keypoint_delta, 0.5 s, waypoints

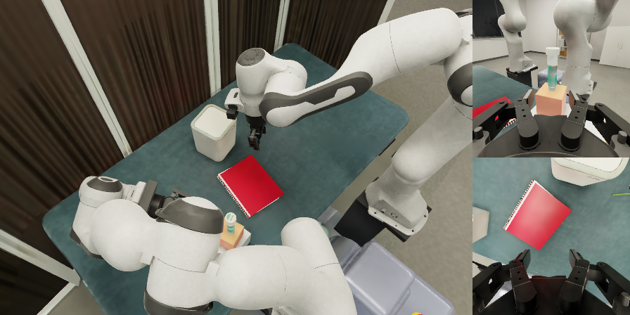R 80 864 612, 13 99 -4, 31 0 95, 61. L -117 909 355, 96 20 -20, -21 1 -98, 56. Camera 1107, 0 85 53, 100 0 0

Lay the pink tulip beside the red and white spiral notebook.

R562538653528497494501498509 L494499504499493501499496491
